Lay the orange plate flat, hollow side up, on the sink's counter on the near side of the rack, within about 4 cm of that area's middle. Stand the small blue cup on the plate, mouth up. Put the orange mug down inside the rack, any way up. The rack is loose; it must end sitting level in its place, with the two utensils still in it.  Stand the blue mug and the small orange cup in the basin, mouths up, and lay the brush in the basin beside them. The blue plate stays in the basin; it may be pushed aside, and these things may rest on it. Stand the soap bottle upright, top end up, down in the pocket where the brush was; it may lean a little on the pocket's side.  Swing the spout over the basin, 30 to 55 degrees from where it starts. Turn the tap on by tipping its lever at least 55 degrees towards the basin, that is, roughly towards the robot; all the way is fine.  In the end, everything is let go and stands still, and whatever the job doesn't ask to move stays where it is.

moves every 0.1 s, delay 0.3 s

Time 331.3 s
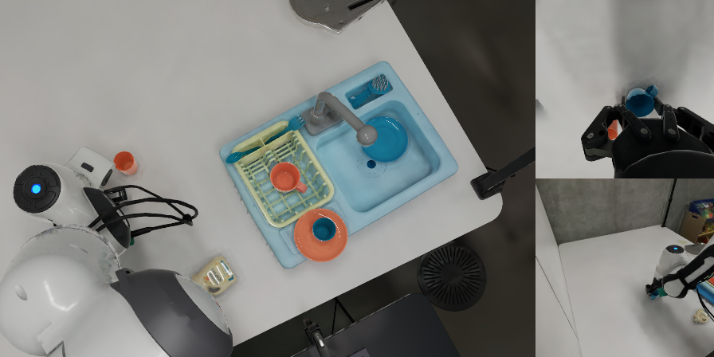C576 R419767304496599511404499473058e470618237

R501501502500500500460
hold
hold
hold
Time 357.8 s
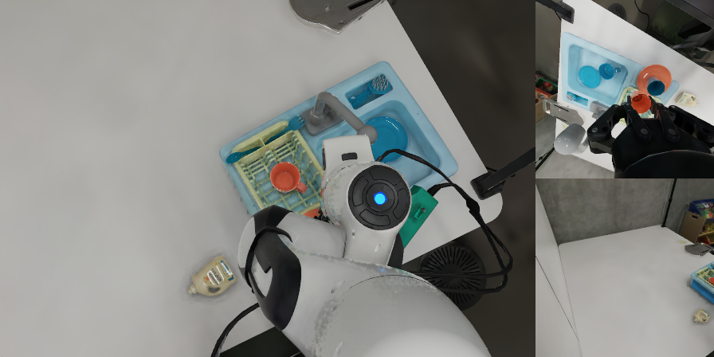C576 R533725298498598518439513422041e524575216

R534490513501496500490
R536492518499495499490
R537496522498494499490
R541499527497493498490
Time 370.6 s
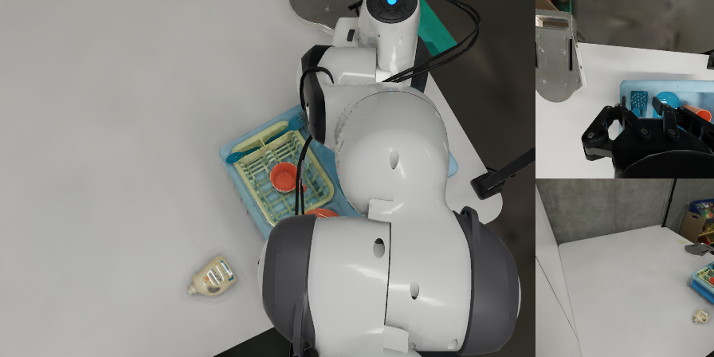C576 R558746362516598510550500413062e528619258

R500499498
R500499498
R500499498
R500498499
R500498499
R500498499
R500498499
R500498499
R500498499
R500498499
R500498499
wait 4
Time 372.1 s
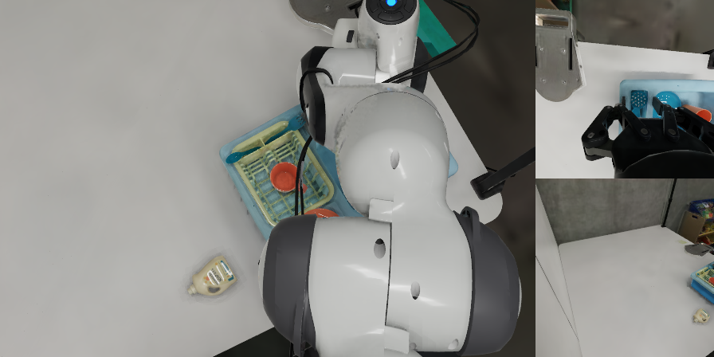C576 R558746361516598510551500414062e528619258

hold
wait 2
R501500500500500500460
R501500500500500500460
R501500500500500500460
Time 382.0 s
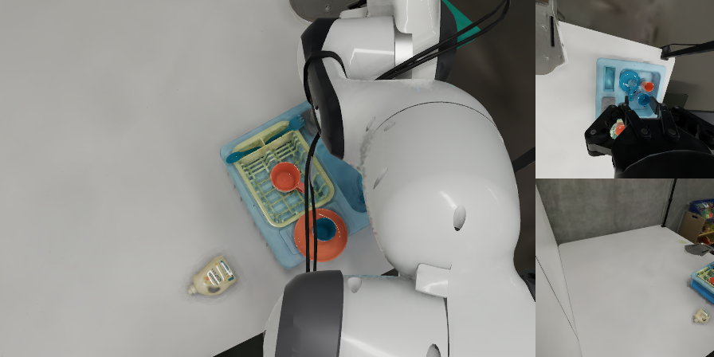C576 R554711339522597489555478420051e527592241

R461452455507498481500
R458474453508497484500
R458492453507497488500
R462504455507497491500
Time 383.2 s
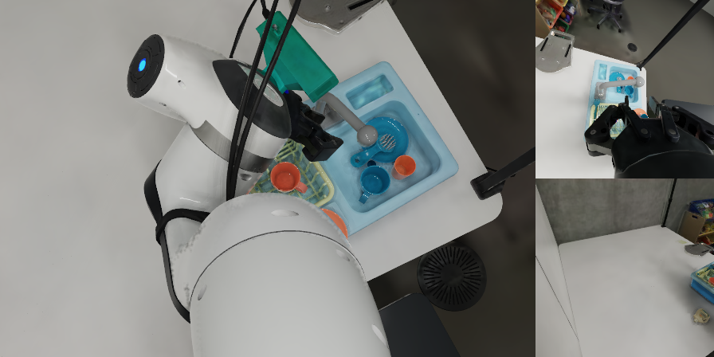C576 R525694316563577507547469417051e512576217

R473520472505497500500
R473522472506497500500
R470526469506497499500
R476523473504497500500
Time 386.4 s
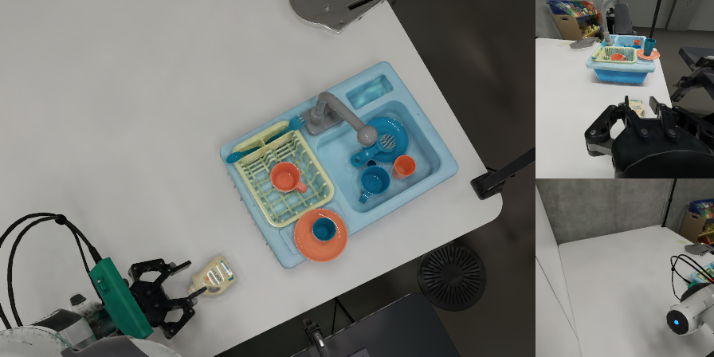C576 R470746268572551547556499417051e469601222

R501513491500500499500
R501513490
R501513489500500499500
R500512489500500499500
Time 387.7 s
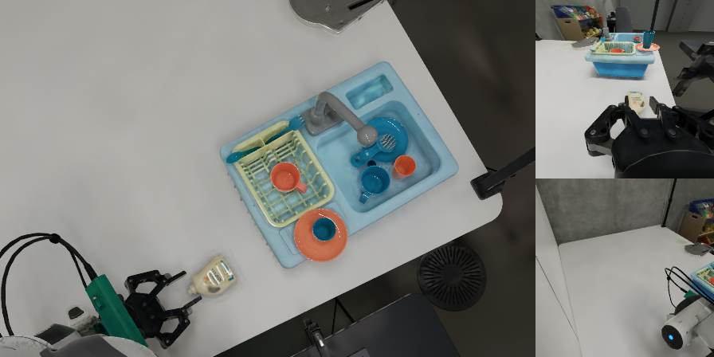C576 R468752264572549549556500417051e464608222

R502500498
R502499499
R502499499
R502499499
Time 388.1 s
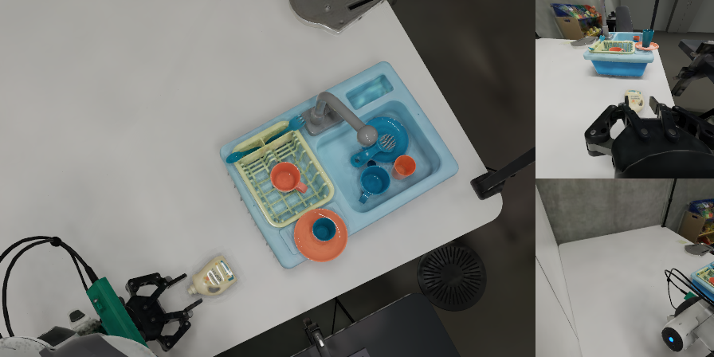C576 R469752263572549549556500417051e464608222

hold
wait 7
R500510506500503500536
R502520512500506500536
R505529515500506500534
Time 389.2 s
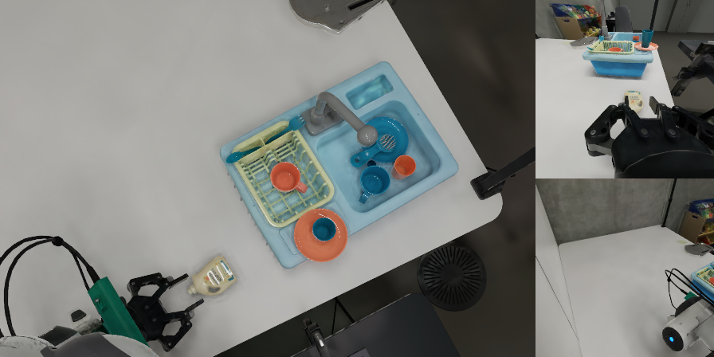C576 R469752263572549549556500417051e464608223

R507534516500505500525
R506532513500503500516
R504531510500501500507
R501528510
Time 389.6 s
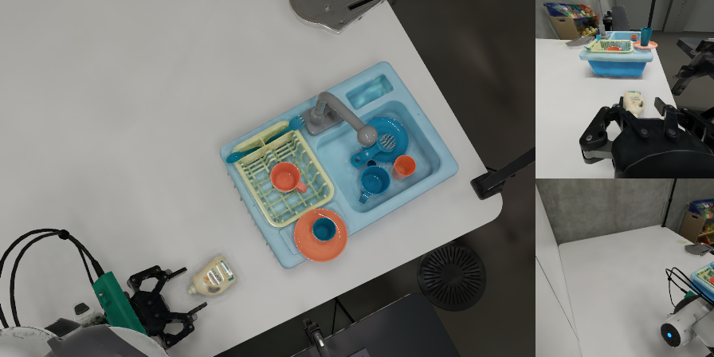C576 R471756266575548545552500415079e464611225

R500525510
R500523511
R500521510
R500520510501497502500
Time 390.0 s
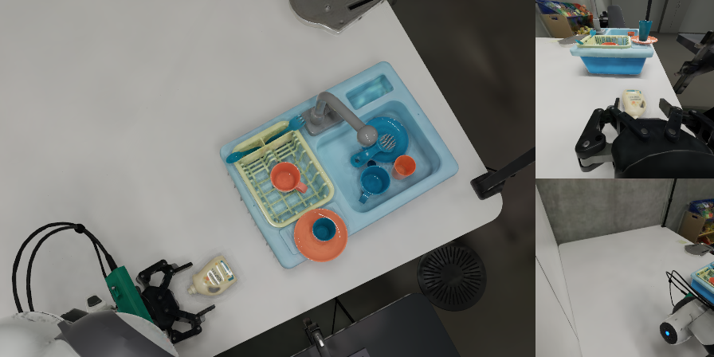C576 R474761266577548543550499413086e463616227

R500520510501497502500
R500519510501497501500
R499517509
R498515510500497501500
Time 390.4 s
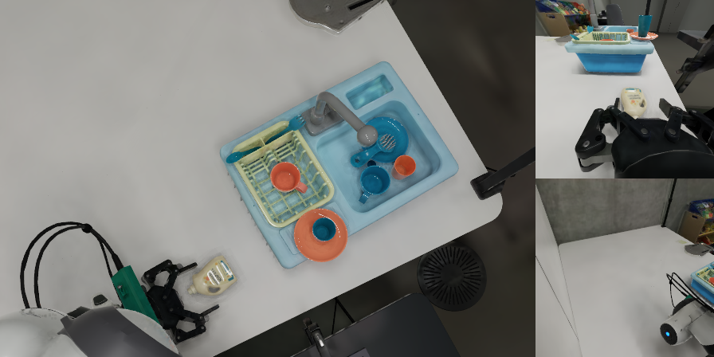C576 R476764266577548543549499413086e462618228

R496513510500497502500
R495512510500497502500
R495511510501497502500
R495511510501497502500
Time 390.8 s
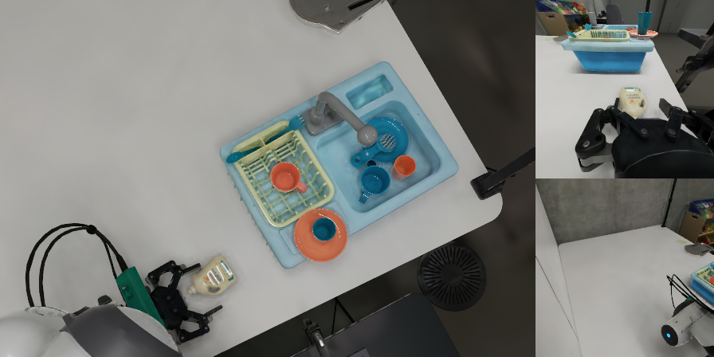C576 R477766266577547543549499413086e462620228

R497509508
R498507505
R498504502
R498501501
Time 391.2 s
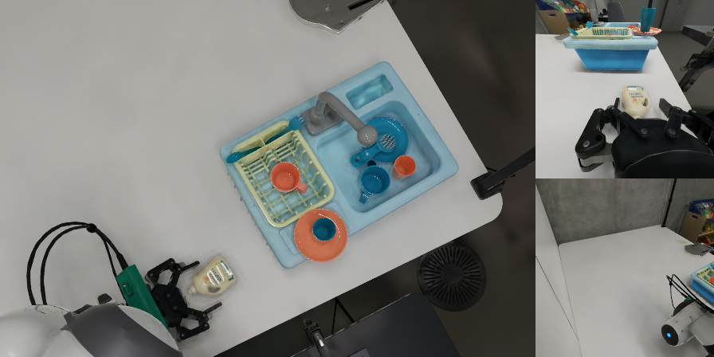C576 R476767268575549544551500414086e461621229

R498499500
R499498500
R500498500
R501498500
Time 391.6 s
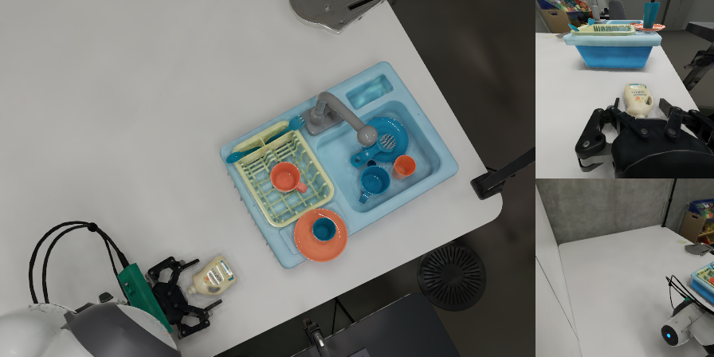C576 R475769269575549545552500414086e461622229

R501498500
R501498499
R501498499
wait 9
R501498499499501500460
R501499499499501500460
R501499499499501499460
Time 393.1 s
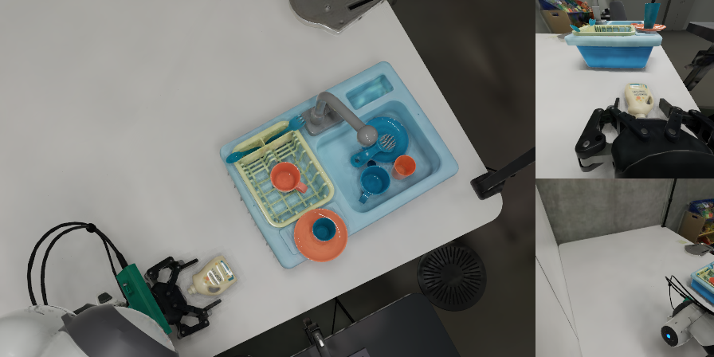C576 R475769269575548545552500414086e461622228

R501499498499501499460
R501500498499500499460
R501500498499500499460
R500500498499500499460
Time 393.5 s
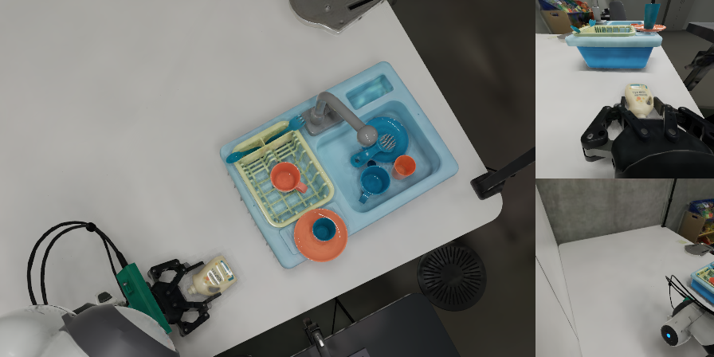C576 R475768269575549545552501414056e461622228

R500500499499500499460
R500500499499500500460
hold
hold
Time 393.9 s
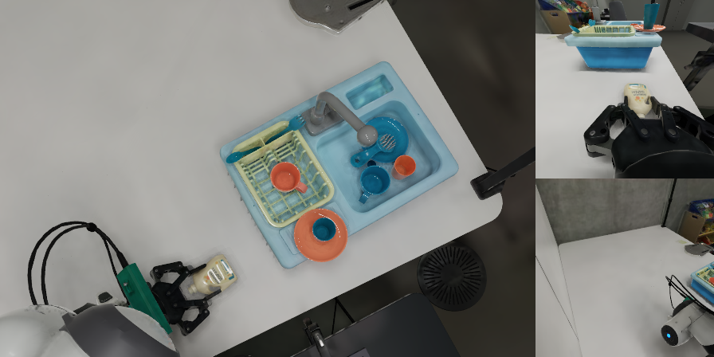C576 R476768269575549545551500414053e461622228

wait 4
R500500499
R501500497
R503487497
R505474496500501501490
R513459500500503506490
R520449504499505511490
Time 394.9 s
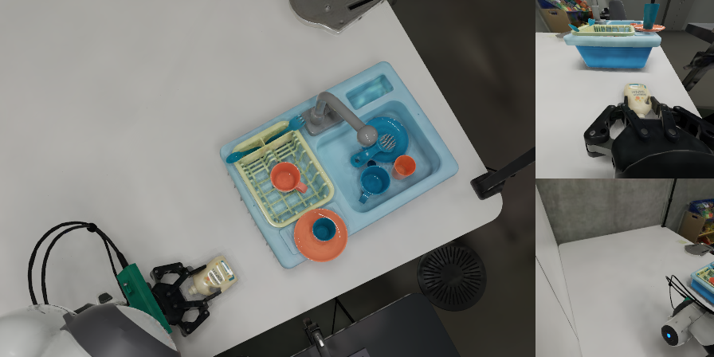C576 R476768268575549545551499414053e462619228

R531441507498508517490
R539436508497510521490
R546434510497511523490
R549434511497511524490
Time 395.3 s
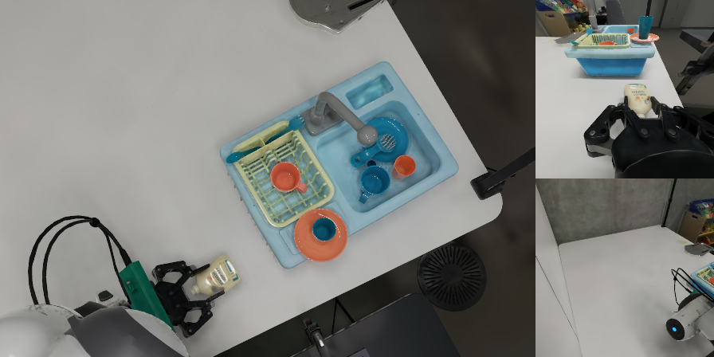C576 R480757269574554541547502412053e470608227

R551438511498511524490
R551441511499511524490
R551445512499512524490
R550448513499513524490
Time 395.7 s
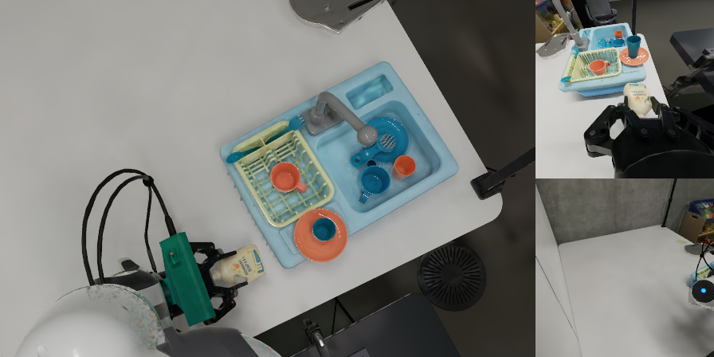C576 R494739273565570528532508406053e491587222

R551451515499515523490
R551454519500515523490
R545462520501514520490
R540470521501512517490
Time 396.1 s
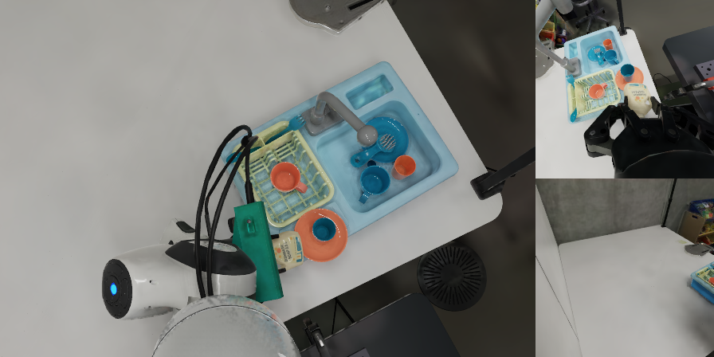C576 R511725278552584517515511402053e511574210

R535477521501511515490
R522485516501507510490
R523488520502507509490
R527489525502508509490
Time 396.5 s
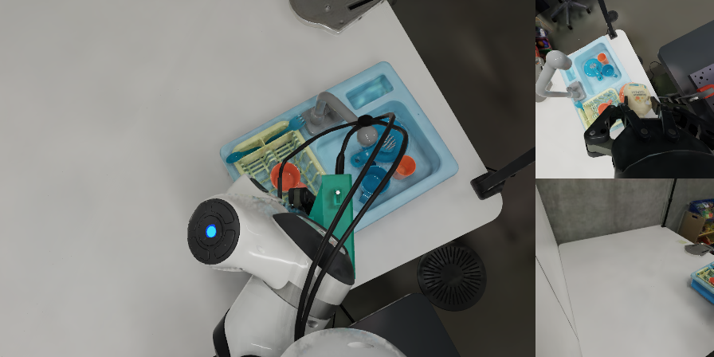C576 R526714283538592509497511401053e522569200

R534488531502510510490
R529490529502507508490
R531491532503508507490
R531494535503509507490
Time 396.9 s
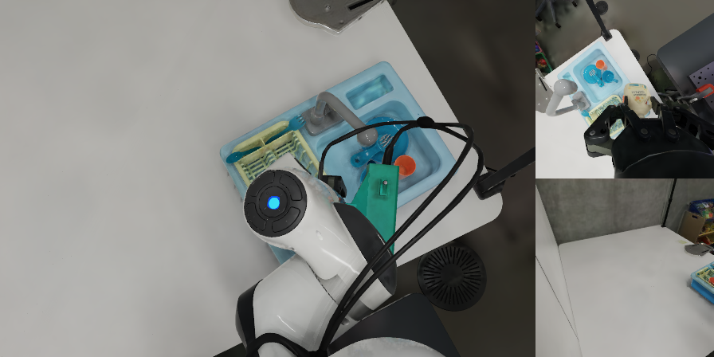C576 R534711286529595506486510402053e525569197

R536496539503510508490
R531499535502507506490
R532502539502508505490
R533504542502509506490
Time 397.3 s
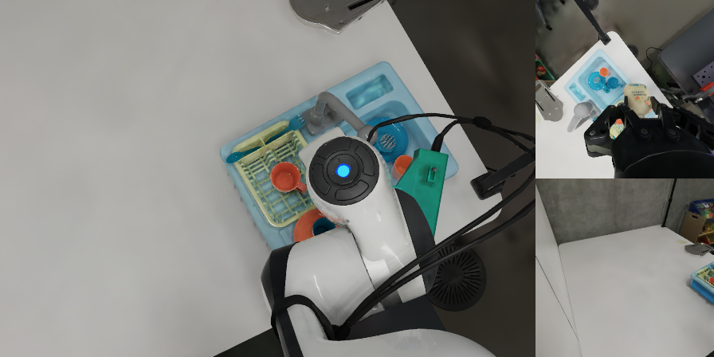C576 R542707291521598505474510404053e527569198

R536505548503511507490
R531506541502508504490
R531509544503508504490
R529511547503510504490
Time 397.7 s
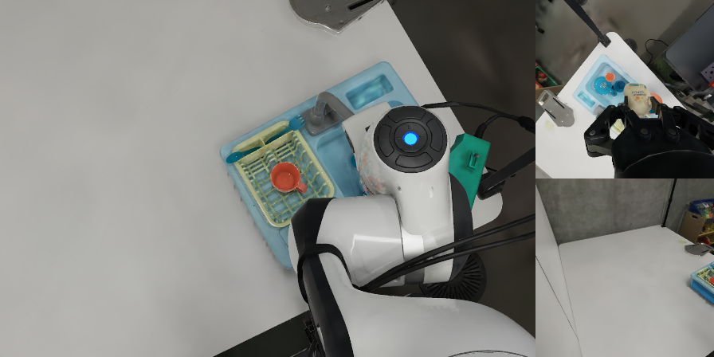C576 R550706298512599505463509408053e527570203

R531512552504511506490
R526511544503508503490
R524514546503508504490
R520516550503509505490
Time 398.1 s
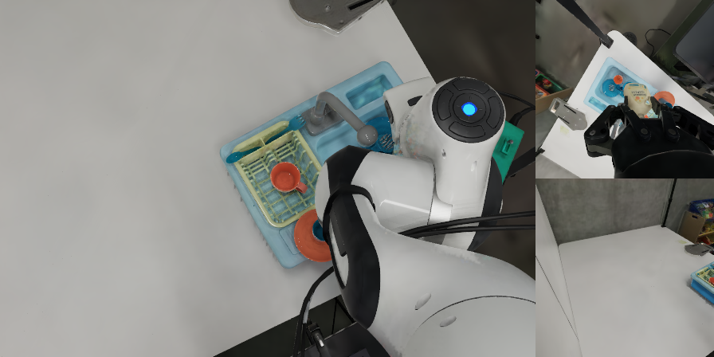C576 R558707307505600507452509413053e528573211

R520517555504510507490
R517521559504512508490
R513524560504512508490
R509524556503511508490
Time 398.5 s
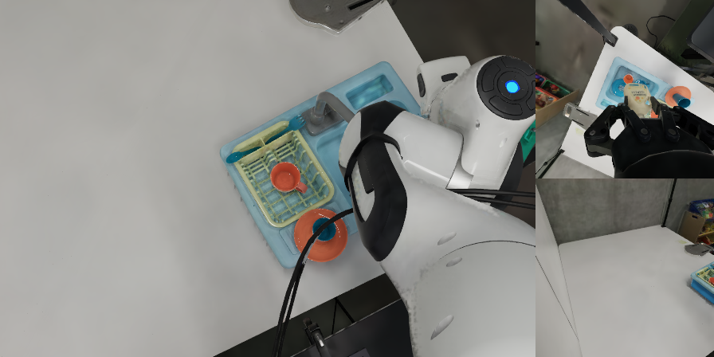C576 R563709318500599512442509419053e529577220

R500526556503511509490
R494527556504511510490
R490526554504511510490
R484528552504511510490
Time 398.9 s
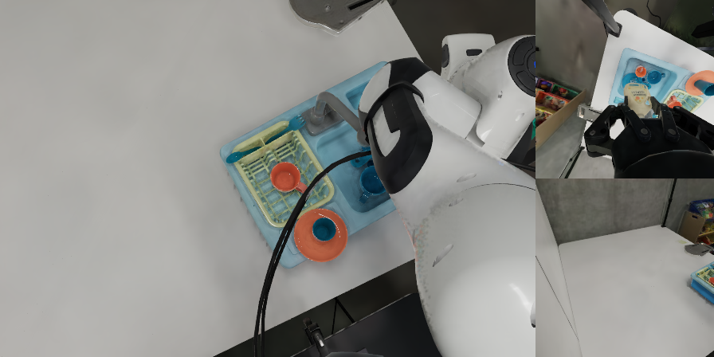C576 R566713331493598518430508429053e531583230

R480528551504511510490
R477529549504512509490
R483524541503509507490
R486523538503509505490
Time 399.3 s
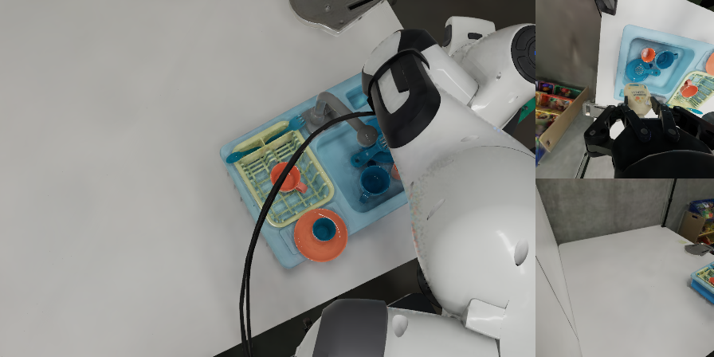C576 R561719342484596524422503437053e533590238

R488522535503508505490
R489521533503508504490
R490521530503507504490
R492519527502506503490
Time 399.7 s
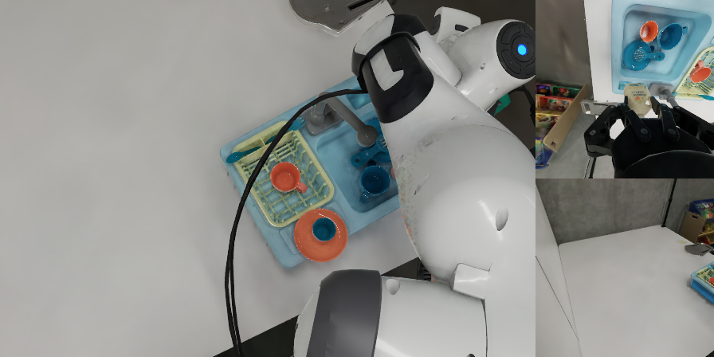C576 R555723350479594528417498444053e534595243

R495516522502505502490e497520516
R498516519501504501490
R498517516501503500490
R498518514
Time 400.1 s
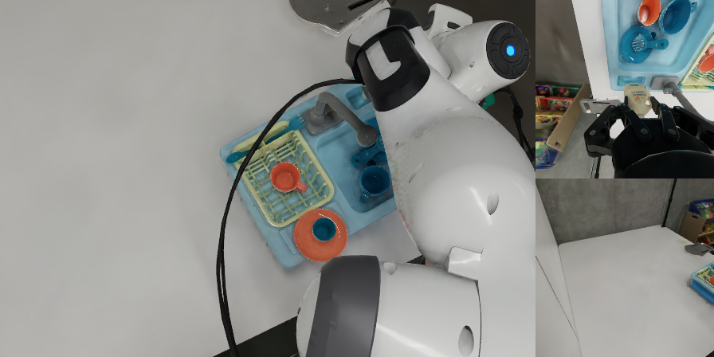C576 R552726355476592531415495448053e535599246

R497520514501502499490
R497520514
R497518513
R498515513
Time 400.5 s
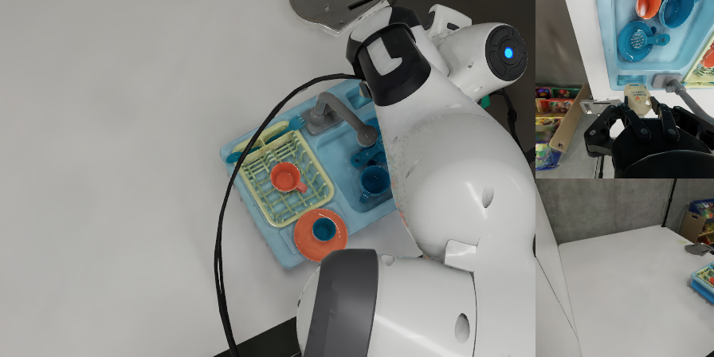C576 R552728356475591531414493450053e535600247

R498512513
R499511512
R499510512
R499510512
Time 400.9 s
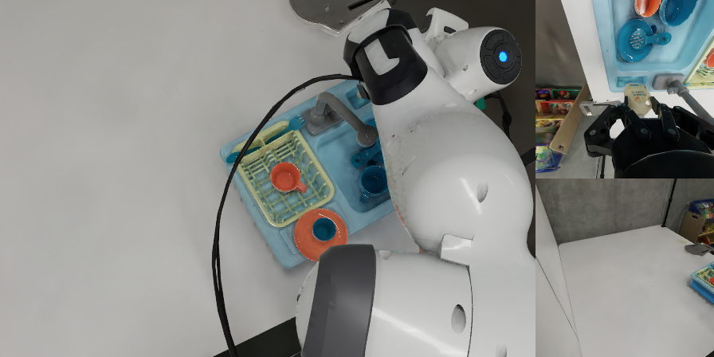C576 R551730356475591532413493451053e535602248

R499510510
R499508507
R501505504
R502501501
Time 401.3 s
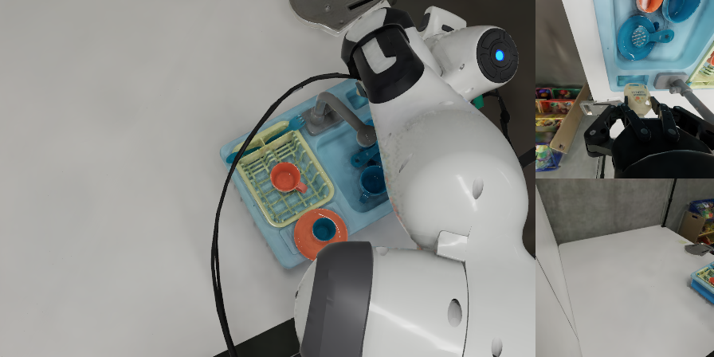C576 R551732358475591532413494451053e535603249

R503498500
R502497498
R500497498
R499498497
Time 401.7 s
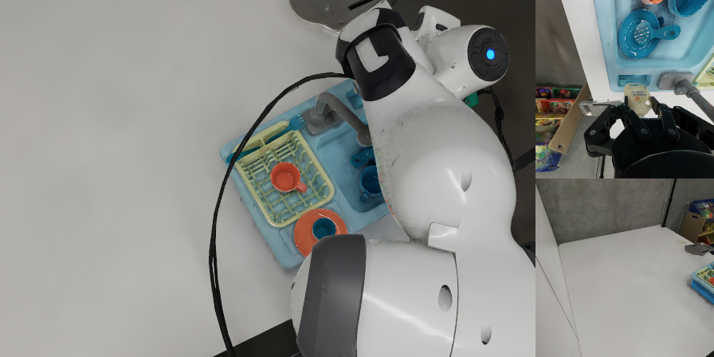C576 R551733360476591533413495451053e534605251

R498498497
R498498497
R498498497
R499498497
R499498497
R499498497
R499498497
R499498497
R499499497
R499499497
R499500497
R499500497
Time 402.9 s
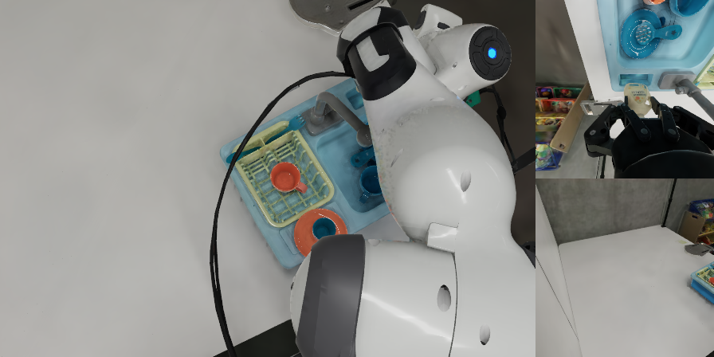C576 R551733360477591533413496451053e534605251

hold
hold
hold
hold
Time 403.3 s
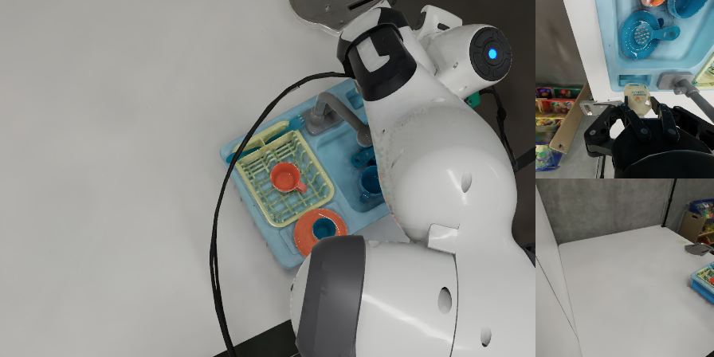C576 R551733359476592533413495451053e534605250

hold
R502504502501500499490
R503509503501499497490
R504514503501499496490
R505519503502500496490
R505523504502500496490
R505525505502500496490
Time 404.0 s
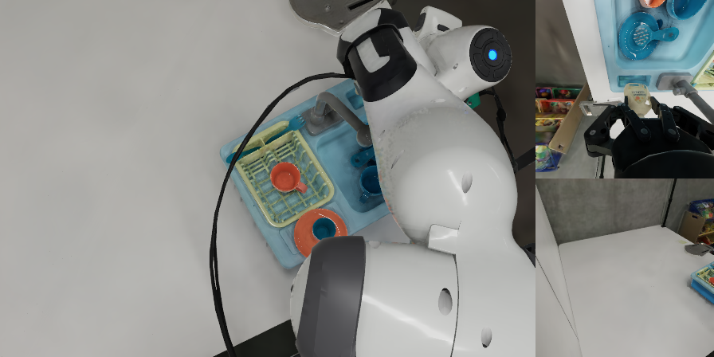C576 R551733358476592532413495450053e534605250

R504523506502500497490
R503520506502500497490
R503518507503501497490
R503517506503501498490
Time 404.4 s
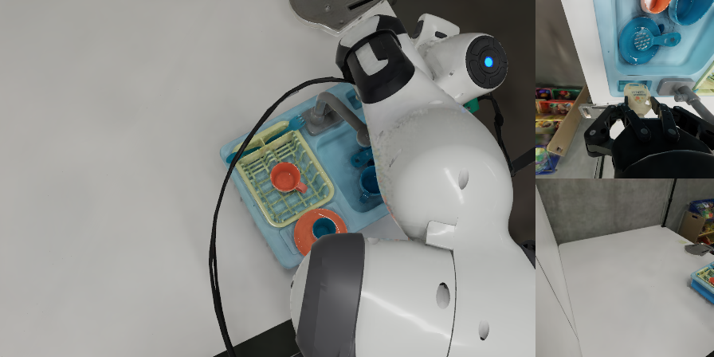C576 R551738357477592532414496450053e534606251

R503517505502501498490
R503516504502501498490
R504513505502501498490
R504511506503501498490
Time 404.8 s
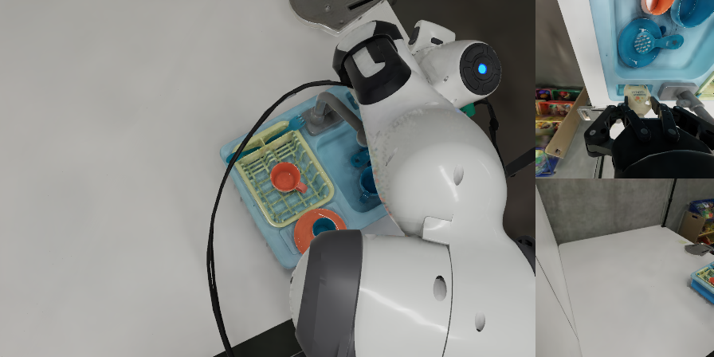C576 R551740356478592532414496450053e534607252

R504509506503500498490
R504509506502500498490
R504508506
R504508506
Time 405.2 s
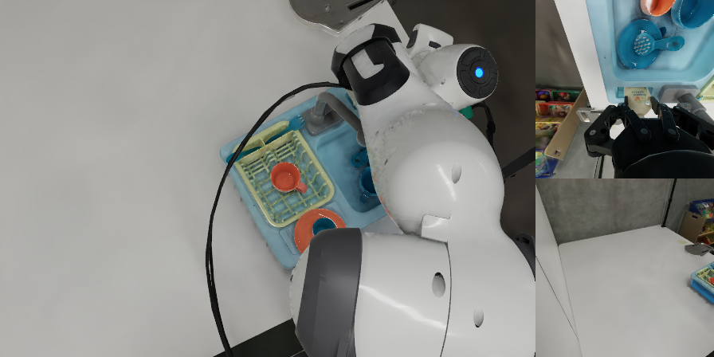C576 R551742356478592532414497450053e534608253

R504508506
R503506506
R502503506
R502501505
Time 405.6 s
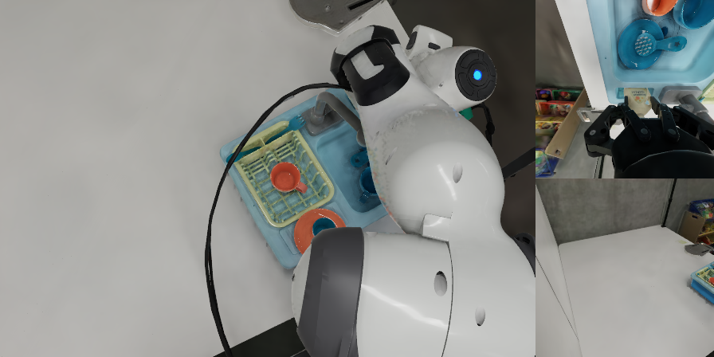C576 R551743356479592533413498450053e535609253

R501499504
R500499502
hold
hold
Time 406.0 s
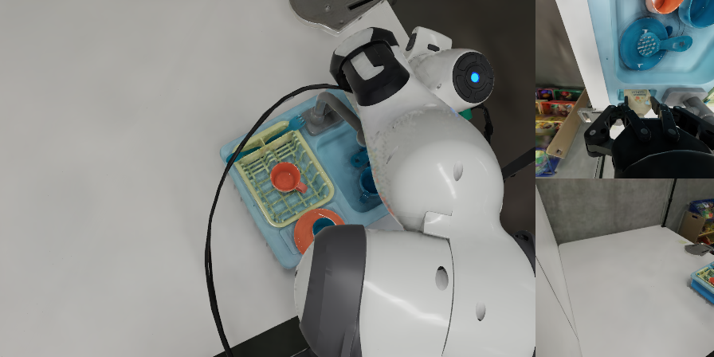C576 R552744357479592533413499450053e535610254

hold
hold
hold
R500500499500500500522
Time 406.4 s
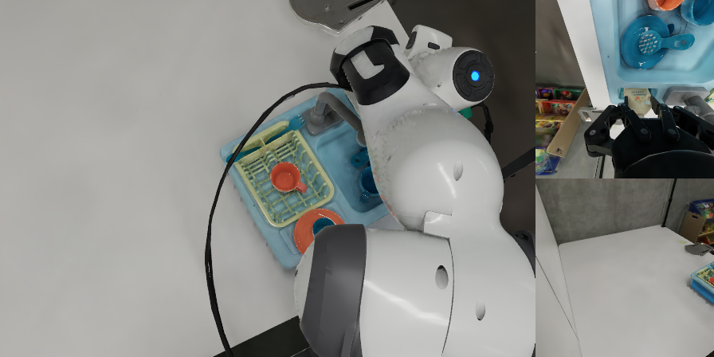C576 R552744358480592534413499450052e535610254

R500500499500501500522
R500500499500501500522
R500500499500501500516
R500500499500501500507
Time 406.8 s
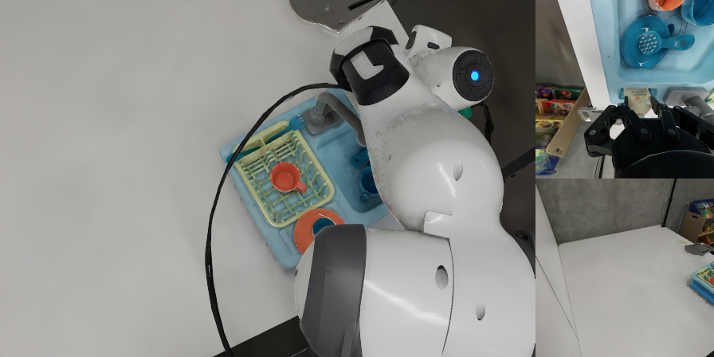C576 R552744358480592534414499450059e535610254

hold
hold
hold
hold
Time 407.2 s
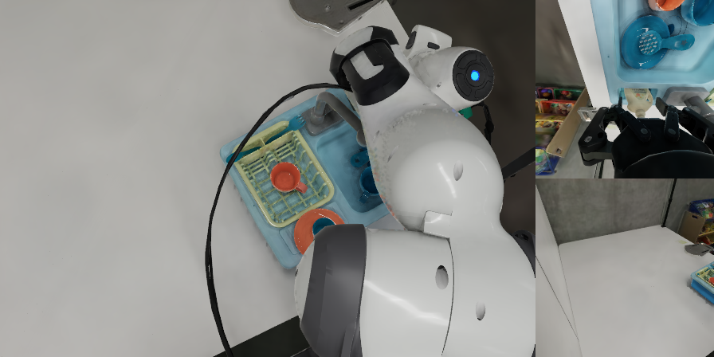C576 R552744358480592534413499450075e535610254

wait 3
R499500498
R499499497
R501485491
R504471486
R504454483500497500500
R504442480500495500500
R499435480499486498500
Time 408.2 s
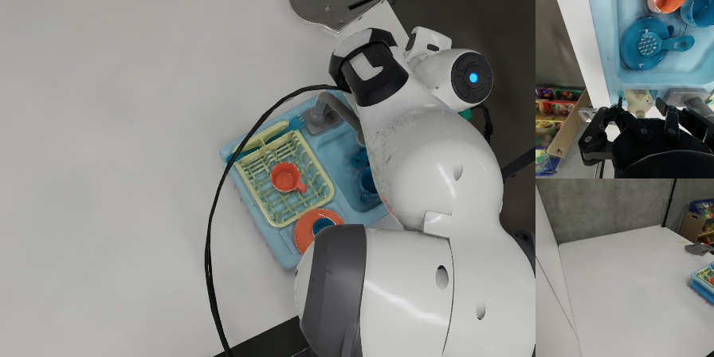C576 R552743357480592534413500451075e535608252

R494433479497479497500
R490438480497474497500
R488444481497471496500
R488454483498470496500
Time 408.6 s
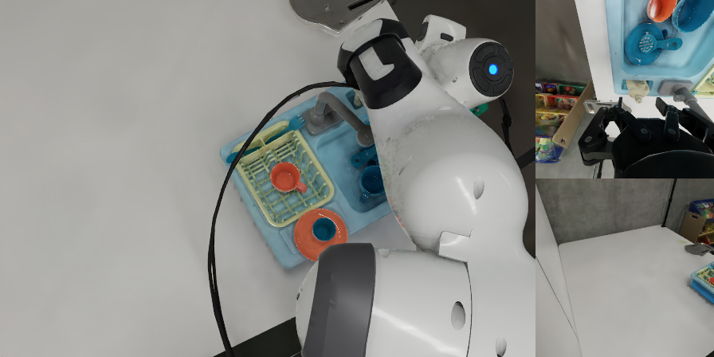C576 R554728355480592534417502444075e535600247

R488462484498469496500
R489470486499469496500
R490475489499468497500
R491479492500468498500
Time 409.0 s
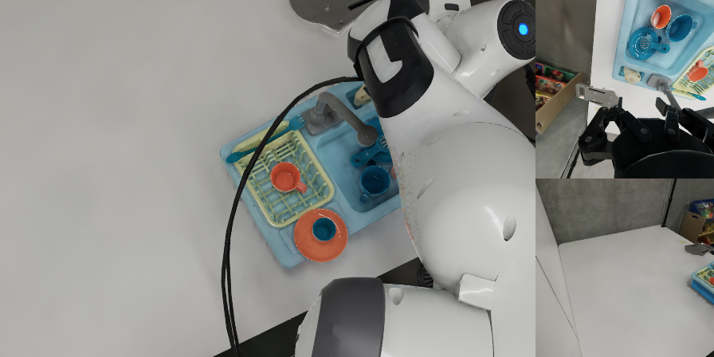C576 R550713353475593527435505424075e534592240

R491481495500468499500
R491485497501469499500
R491488499501469500500
R491492500501468500500
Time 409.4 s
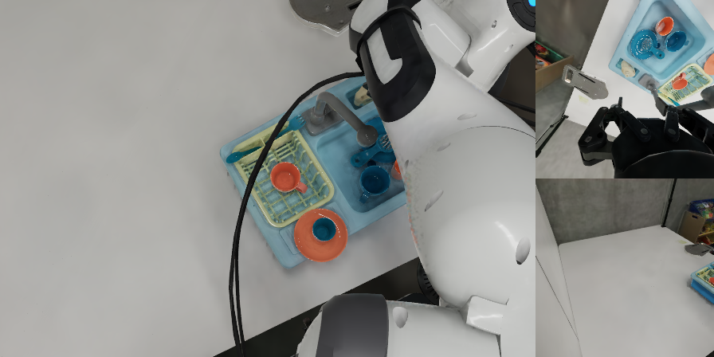C576 R547708351472594520460507409075e534590238

R492496502501468501500
R493503505502468501500
R493507507502468502500
R493513506502468502500
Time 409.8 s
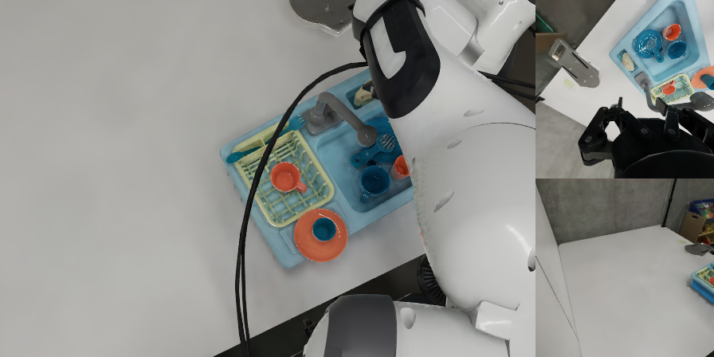C576 R543705350468594513487509401075e535591239

R492515506502469503500
R492519505503469503500
R492522504503469504500
R493524503503471504500
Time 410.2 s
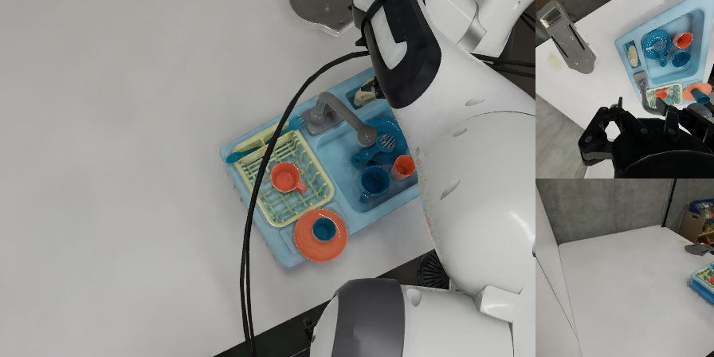C576 R540707351464593506516513402075e537595242

R495523503502475504500
R497520502502479504500
R498514502501483503500
R499510500500487503500
